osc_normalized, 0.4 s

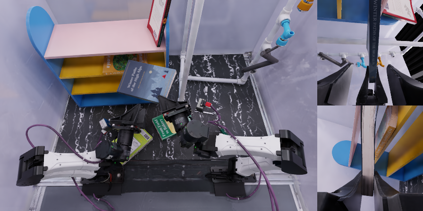R 214 17 344, 96 27 11, 18 -24 -96, 16. L 188 107 309, 97 -15 21, -17 26 95, 57. Camera -181 18 963, 51 2 -86, 0 -100 -3

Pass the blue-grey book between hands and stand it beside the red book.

[-0.006, -0.003, -0.003, -0.004, -0.001, -0.004, 1.00, 0.003, 0.005, 0.000, 0.006, 0.002, 0.003, -0.17]
